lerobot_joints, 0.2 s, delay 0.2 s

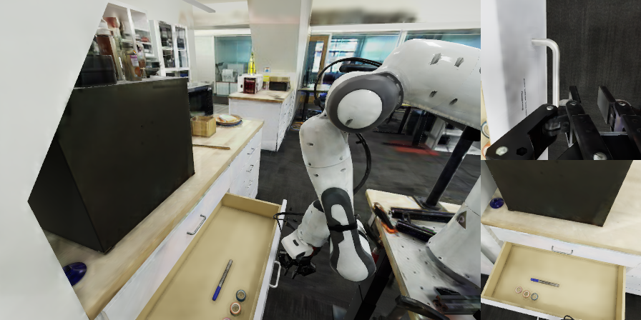R joints -4 73 -2 -131 -3 215 -90, 374 -30 -232, 17 0 -99, -99 1 -17, 26. Camera 420 471 469, 27 -85 -45, -95 -32 3
{"j1.pos": -3.6, "j2.pos": 72.6, "j3.pos": -1.7, "j4.pos": -130.6, "j5.pos": -3.5, "j6.pos": 214.6, "j7.pos": -90.0, "grip.pos": 29}

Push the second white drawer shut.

{"j1.pos": -4.4, "j2.pos": 77.4, "j3.pos": -1.1, "j4.pos": -125.1, "j5.pos": -3.0, "j6.pos": 214.1, "j7.pos": -90.9, "grip.pos": 29}
